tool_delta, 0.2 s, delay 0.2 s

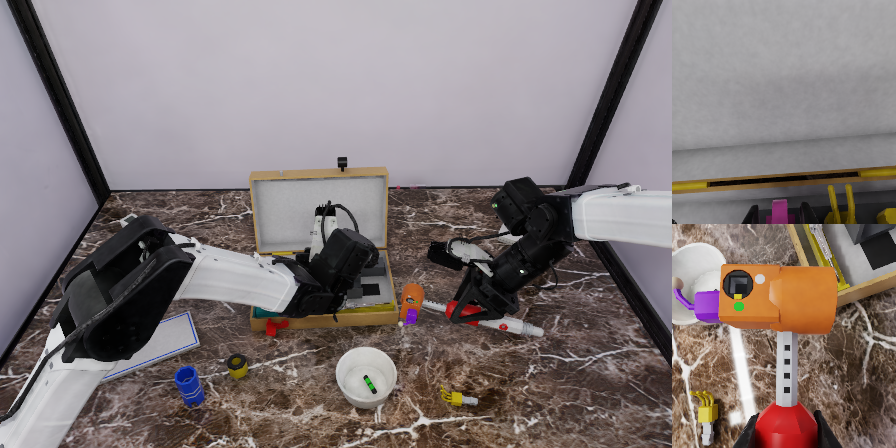R 190 576 464, -60 80 -3, 25 23 94, 30. L -32 605 622, -8 43 90, 100 7 5, 25. Camera 663, -1 65 76, 100 1 0

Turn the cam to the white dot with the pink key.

R500500500500500500488 L500500500500500500476
